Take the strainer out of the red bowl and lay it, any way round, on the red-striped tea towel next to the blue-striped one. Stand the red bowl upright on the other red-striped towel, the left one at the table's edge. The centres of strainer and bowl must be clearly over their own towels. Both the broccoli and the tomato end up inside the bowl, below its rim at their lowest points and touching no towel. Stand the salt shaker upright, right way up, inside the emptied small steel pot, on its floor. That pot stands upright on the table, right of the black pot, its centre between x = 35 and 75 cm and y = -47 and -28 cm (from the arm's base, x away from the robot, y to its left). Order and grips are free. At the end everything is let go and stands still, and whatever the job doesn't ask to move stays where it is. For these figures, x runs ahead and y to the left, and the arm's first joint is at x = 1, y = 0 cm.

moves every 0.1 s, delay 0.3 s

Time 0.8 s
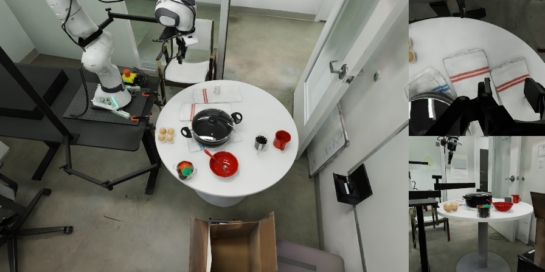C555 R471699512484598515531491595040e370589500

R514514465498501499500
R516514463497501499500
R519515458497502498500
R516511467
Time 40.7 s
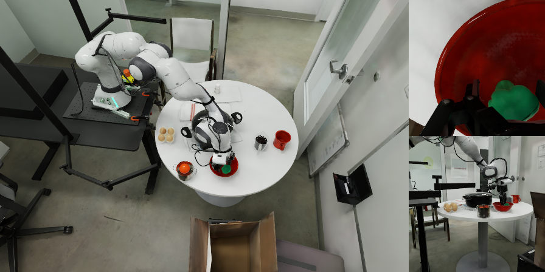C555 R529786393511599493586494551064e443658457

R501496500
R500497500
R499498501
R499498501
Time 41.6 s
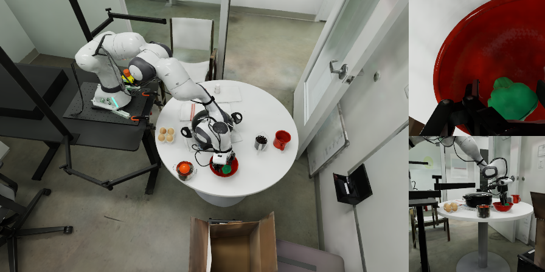C555 R530785392512599493586493551065e443656457

R445473502503506505500
R436482502503507506500
R447490504503506505500
R448491504503506504500
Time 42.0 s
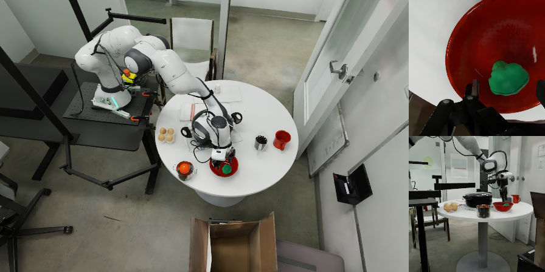C555 R527774391513599492587492549065e441647458

R449490504503507504500
R445488502502508503500
R455489502502507503500
R454488502502507502500
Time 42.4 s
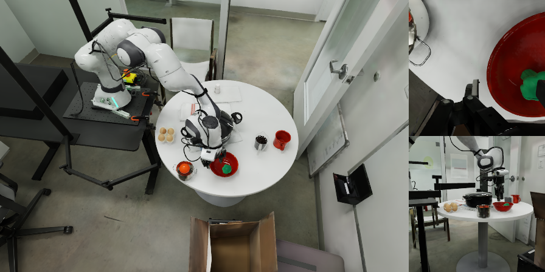C555 R513771390508600495590495544065e437638458

R452487502502507502500
R447487501502508503500
R456488502502507502500
R455488502502507502500
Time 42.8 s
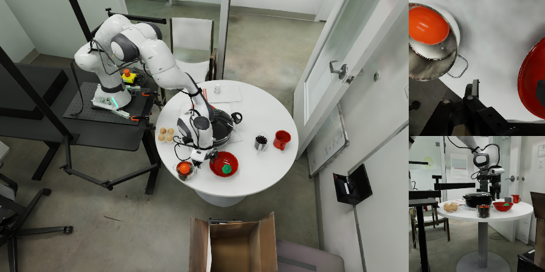C555 R502770389505600497593497538065e434633457

R453488502502507502500
R451489501502508502500
R461490502502506502500
R469499504501505501500
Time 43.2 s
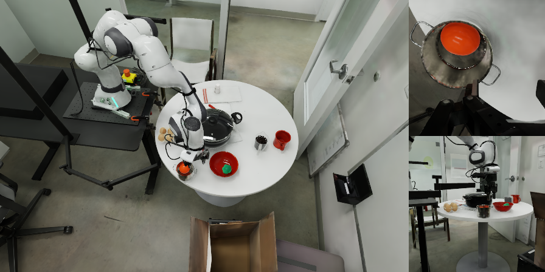C555 R490768388502600498595498532065e430627457

R476506506501503501500
R479512506
R484510504
R489510502
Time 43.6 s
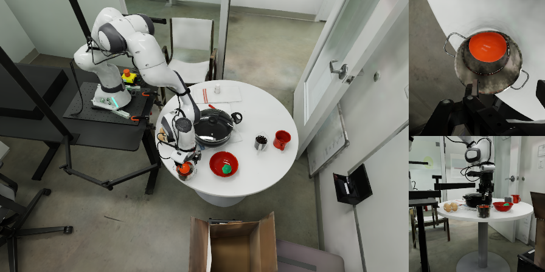C555 R480767387500600500596500526065e427624457

R493511501
R495512501
R496513501
R496514501
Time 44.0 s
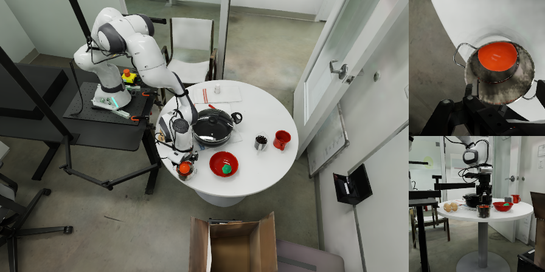C555 R476769389499600501597501525065e427624457

R496513501
R497513500
R497510500
R498506499
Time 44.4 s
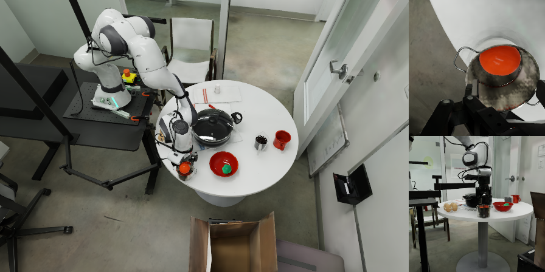C555 R476772389499600500597501524065e428626456

R498504498
R499502498
R499502498
R499502498
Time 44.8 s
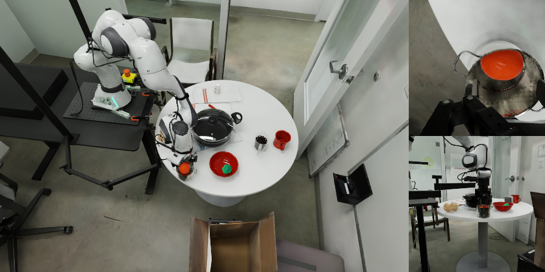C555 R475775390499600500597501524065e428627456

R499502499
R499502499
hold
hold
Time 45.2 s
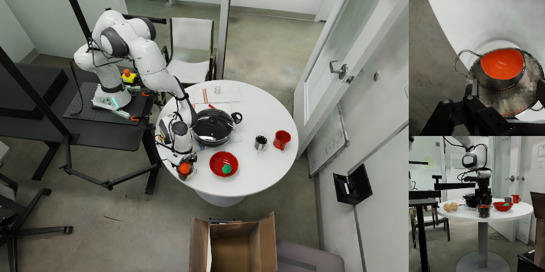C555 R475775389499600500597501525065e428627455

hold
hold
hold
R500500500500501500492
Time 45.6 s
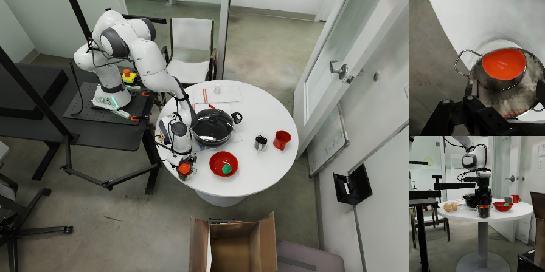C555 R475775389500600500597500525065e428627455

R500501501500502500492
R500504501500502500494
R500507500
R500509500
R500511500
R501509500
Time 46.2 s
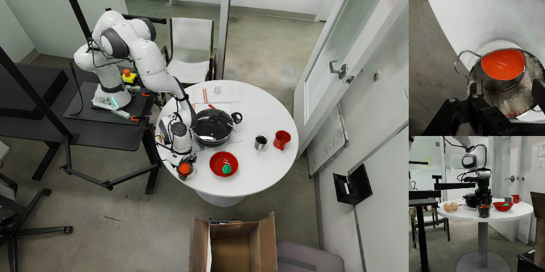C555 R475776389500600501597500524056e428627455

R502509499
R502509498
R503508498
R503509497
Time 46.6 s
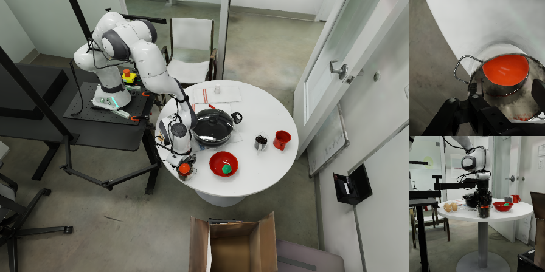C555 R474778390500600501597500524056e429629455

R503510497
R503509497
R503510498
R502510498
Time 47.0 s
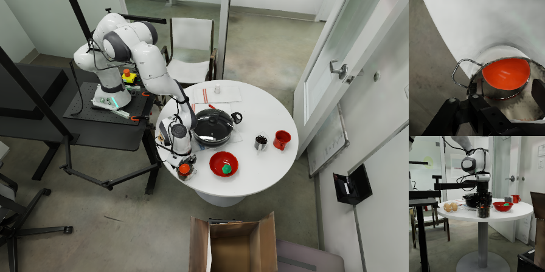C555 R474780390500600500597500524056e430630454

R502509498
R502509499
R501509499
R501508499
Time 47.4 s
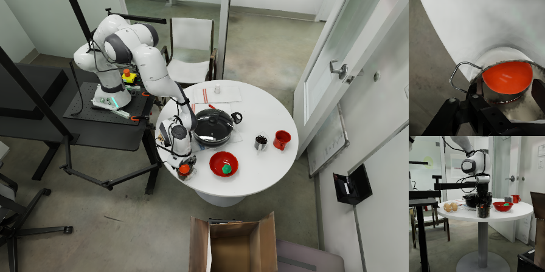C555 R474783390500600500597500524056e430632453

R502507499
R502506499
R502506499
R502506499
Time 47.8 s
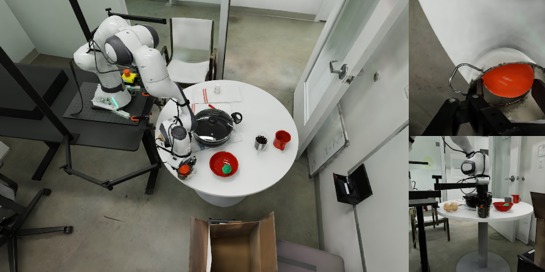C555 R474784390500600500597500523056e431633453

R501505499
R501505499
R501505499
R501505500
R501504501
R500503501
R500503501
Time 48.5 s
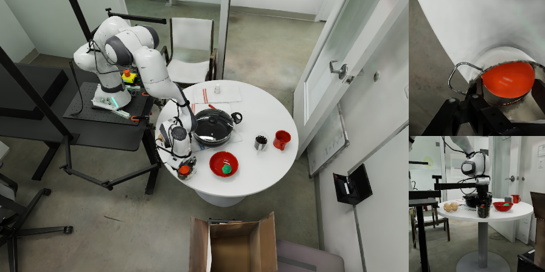C555 R474785390500600500597500523056e431633452

R500503502
R500503502500499500460
R500503502500499500460
R500503502500500500460
R499503502500500500460
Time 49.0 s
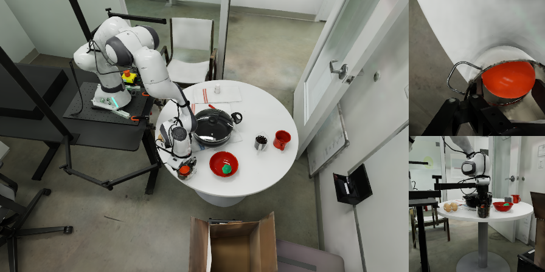C555 R475785390500600500597500523055e431634452

R499503502500500500460
R499503502500500500460
R499503502
R499503502
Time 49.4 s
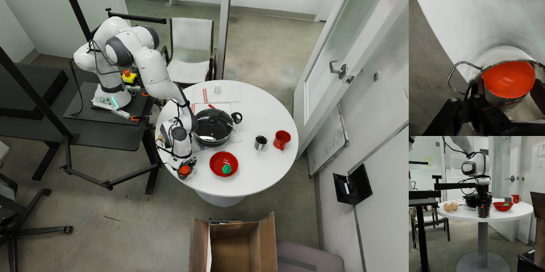C555 R475785390500600500597500524053e431634452

R499503502
R499503502
R497499504
R495495507
R494487507
R494479507
R494472507
R494464507
R494455507
R492449508
R490444509
R488441510501499503490
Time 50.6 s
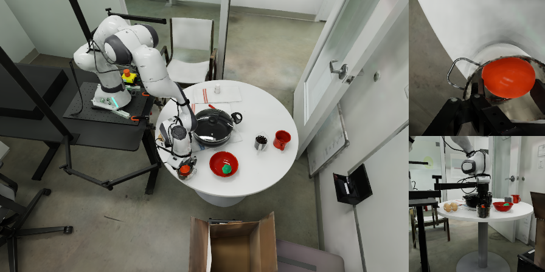C555 R475782389501600499597499523053e430631453

R487453510501499503490
R486466510501499503490
R485479510501500504490
R485487509500500504490
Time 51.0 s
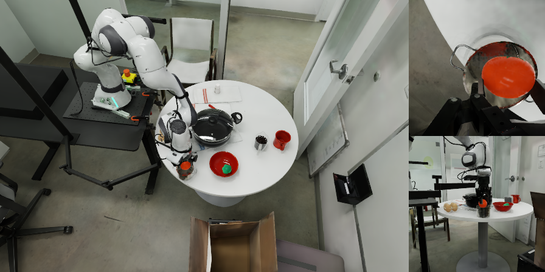C555 R477771389503600500597497523053e427625456

R486489507500500504490
R487488506500500504490
R490488506
R494489505
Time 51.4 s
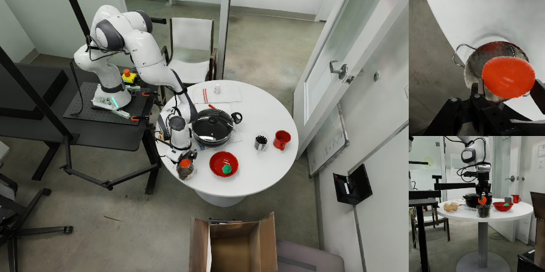C555 R477767390503600500597497523053e425621458

R497492503
R499497501
hold
R500503499
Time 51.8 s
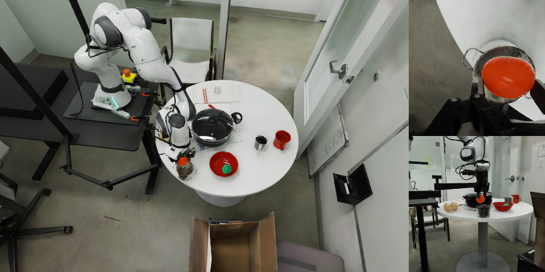C555 R474764391500600500597500524053e425619460

R501503499
R501503498
R502503498
R502503498
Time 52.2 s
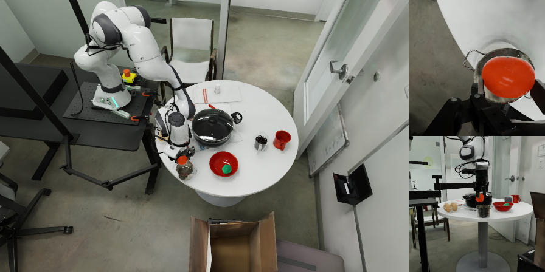C555 R473763392499600501597500523053e424618461

R502503498
R502503498
R502502498
R502502498
R503501497
R503501497
R503500497
R502500498
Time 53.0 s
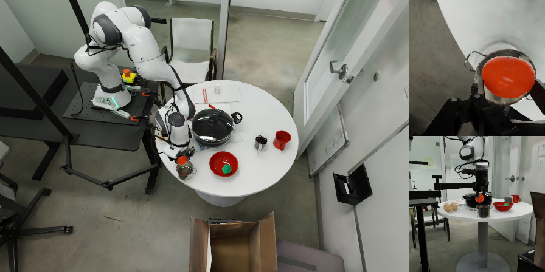C555 R473764392499600501597501523053e424618460

hold
hold
hold
hold
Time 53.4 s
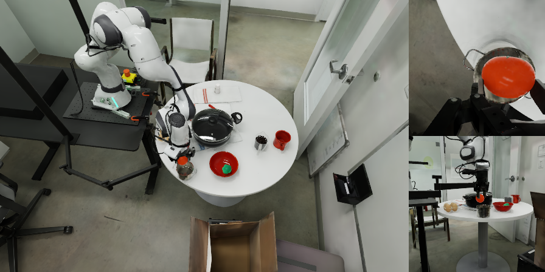C555 R473764391499600500597501524053e424618460

R515498502
R529496504
R531496506
R537497509
R540497510
R544497509
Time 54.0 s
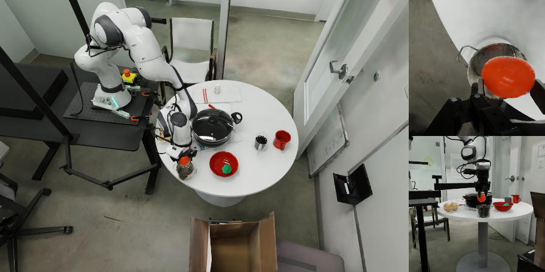C555 R477763391500600499597500523053e425619461

R534498506
R535500506
R537502506
R543502507
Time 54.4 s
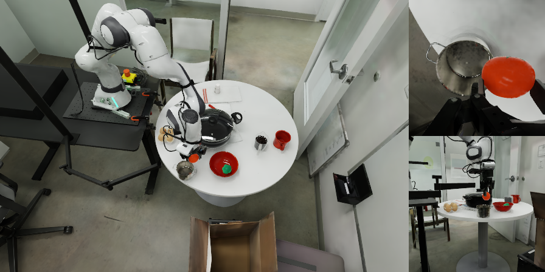C555 R488761393501600499597500524053e428621462

R534503506
R536506506
R538510506
R544512506
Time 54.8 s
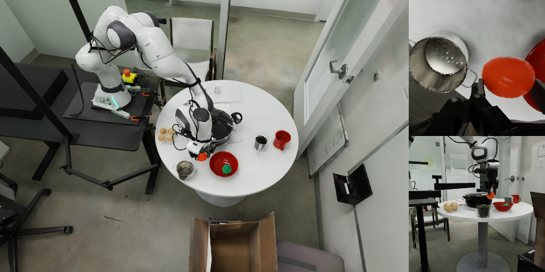C555 R500761395501600499597499524053e433626464

R535511505
R536514506
R537517506
R539518506
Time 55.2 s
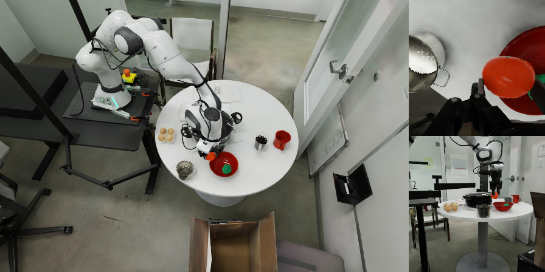C555 R510762397501600500597499523053e436631464

R533525505
R525532504
R515535503
R508534502
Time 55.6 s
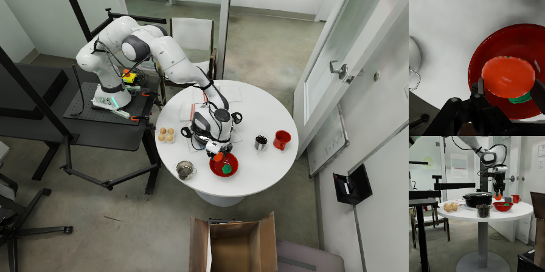C555 R521766398501600500597500523053e441640464

R505528501
R505518501
R505513501
R505510500
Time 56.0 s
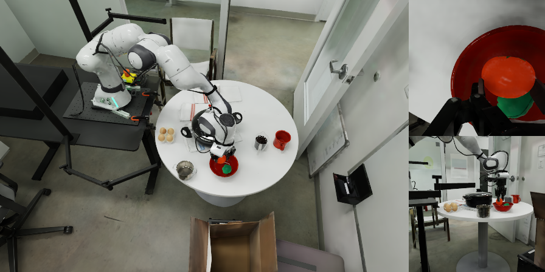C555 R525776399499600500597501524053e444649463

R504510501
R504511501
R504511501
R504512502
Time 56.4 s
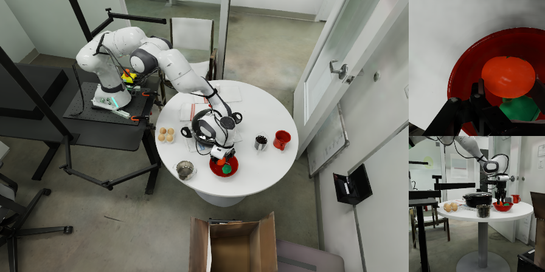C555 R525780399498600499597502524053e445653462

R504511502
R504508502
R505505501
R505502501
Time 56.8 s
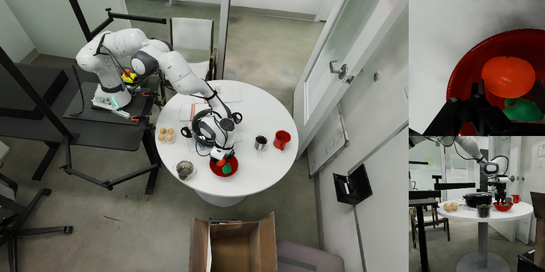C555 R524783399498600499597502524053e445655462

R505502501
R504502502
R504502502
R503502502
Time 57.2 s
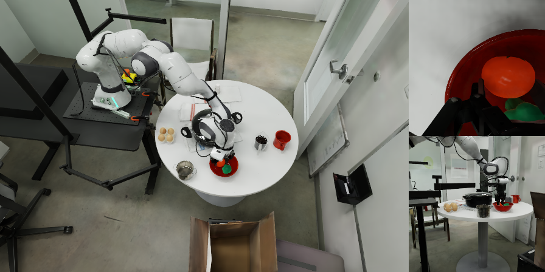C555 R524785399498600499597502524053e445656462

R503502501
R502502501
R501502501
hold
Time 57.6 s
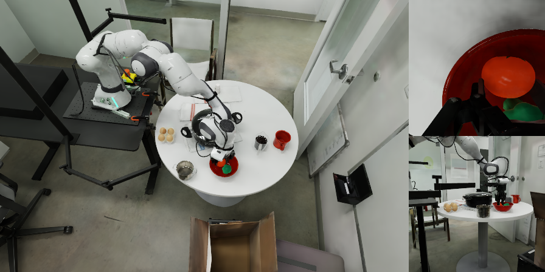C555 R525785399499600500597501524053e445656461

hold
hold
R500501501500500499514
R500501501500500499512
R500501501500500500512
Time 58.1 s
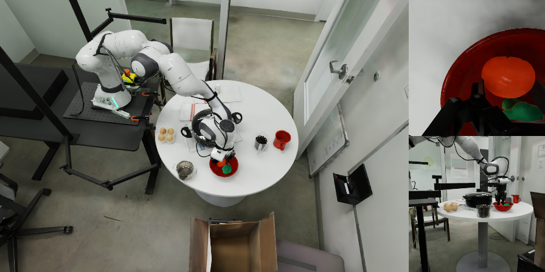C555 R525785399499600500597501523053e445657461

R499500501500500500505
R499497500
R500495499
R500495500
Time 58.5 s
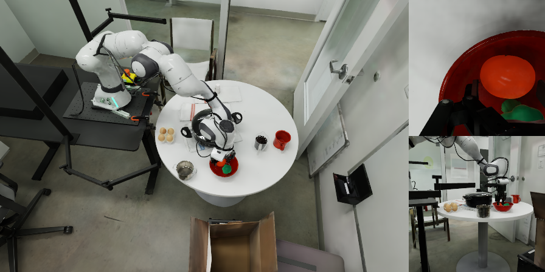C555 R526786400500600500597500524065e445657461

R499495500
R499496500
R498496500
R498497500
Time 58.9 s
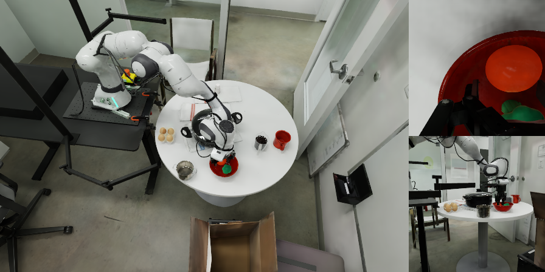C555 R526786400500600500597500523065e445657461

R495485502
R492473504
R491460508
R490452513
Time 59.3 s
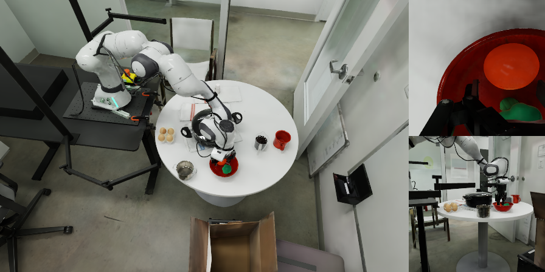C555 R526785400501600500597499523065e445656461

R489446529
R487445543501499503500
R486447556501500503500
R484449563501501504500
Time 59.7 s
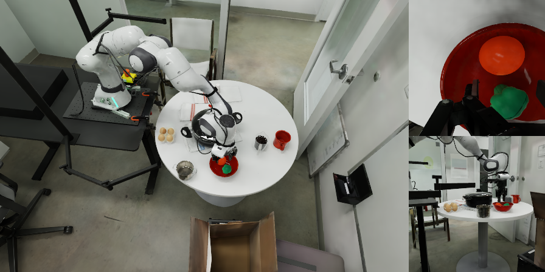C555 R527777399502600499597498523065e444651462

R482454568500501504500
R481457568500501504500
R480465562499501503500
R480472554499501503500
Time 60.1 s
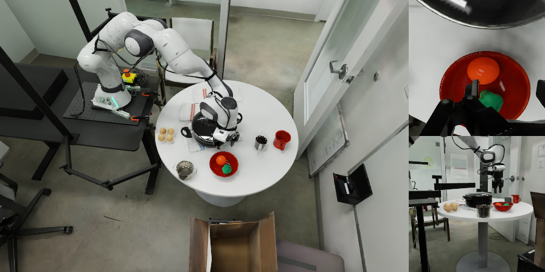C555 R529761411503600500597497524065e442636470

R480477547498501503500
R482486529498501503500
R485488528498501502500
R487490531497501502500
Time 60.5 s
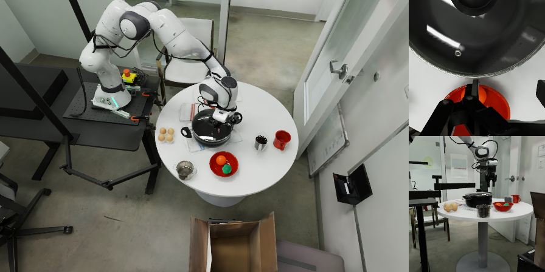C555 R529750432502600502597497523065e438624480

R489489537497501502500
R491491529497500501500
R492491532497500501500
R492493533497500501500
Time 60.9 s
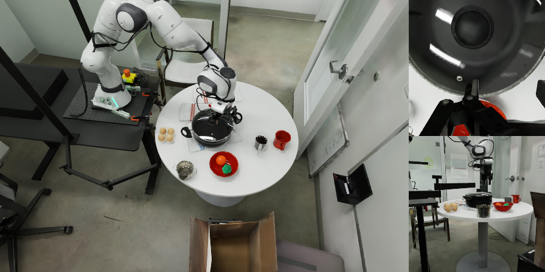C555 R527746444501600503598499522065e434618485

R493493538496501501500
R494495528496500500500
R494496530496500500500
R494497532497500500500
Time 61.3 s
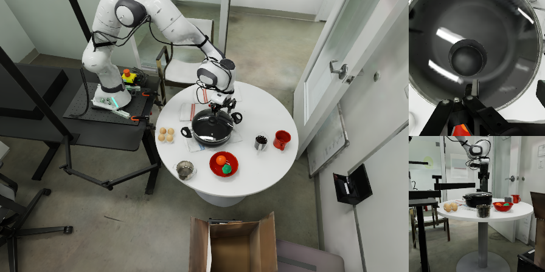C555 R526744456500600503598499522065e432615490

R494497537497501500500
R495497528
R495498531497500500500
R495498534
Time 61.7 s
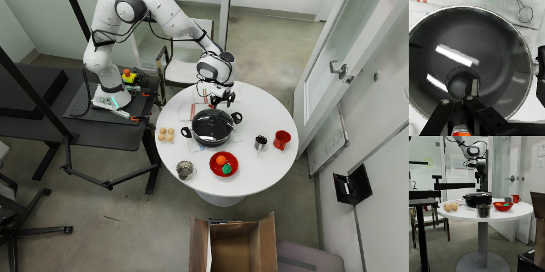C555 R526743467499600503598500522065e431613494

R495498540
R496498530
R496498532
R497499534
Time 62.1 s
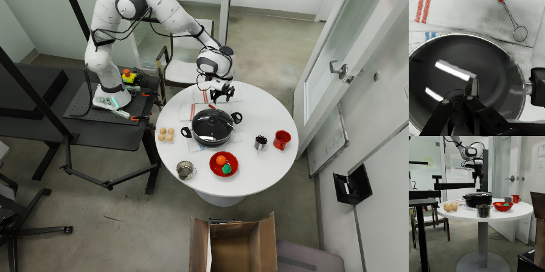C555 R526743476499600502598500521065e430612498

R497499540
R497499530
R497500533
R497501534
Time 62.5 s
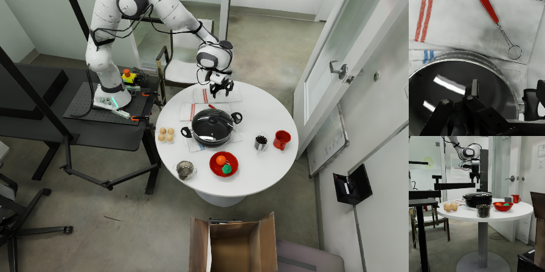C555 R526743489499600502598501521065e429612502

R497501540498501499500
R498501530
R498503531497501499500
R499505533497500499500
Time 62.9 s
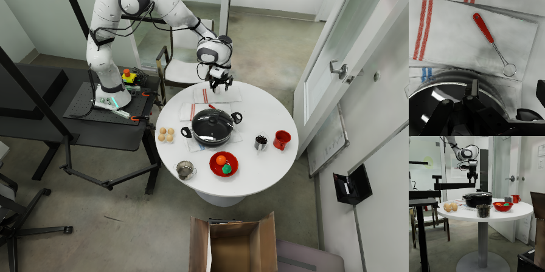C555 R526743499499600502598501521065e428611505

R499506539497500499500
R500506530
R501509531497500499500
R503511533497500499500
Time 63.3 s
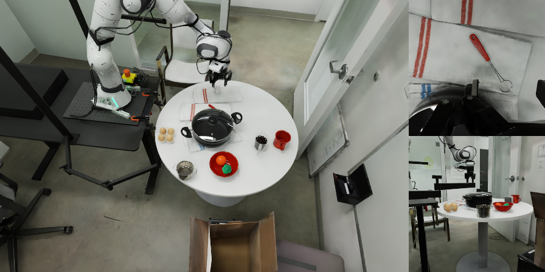C555 R525744512499600502598501520065e428612509

R504514538497500499500
R506512529497500498500
R508513532497500498500
R509514532
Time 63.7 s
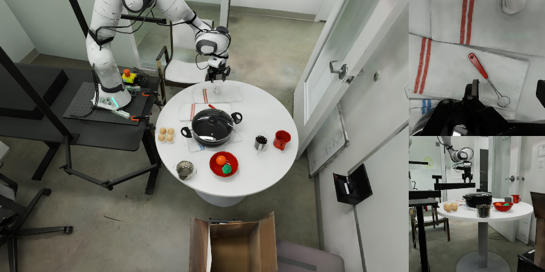C555 R524745523498600502598501520065e427612513

R510514533
R510513531
R510513527
R510512521
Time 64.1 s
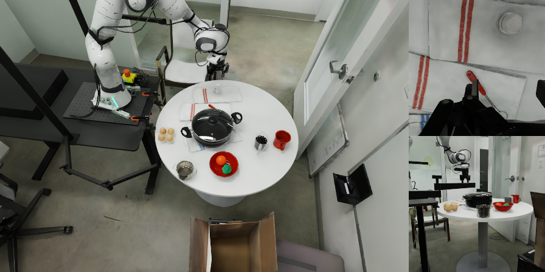C555 R523747533499600502598501520065e428614517

R510511517
R510510514
R510509512
R509509511
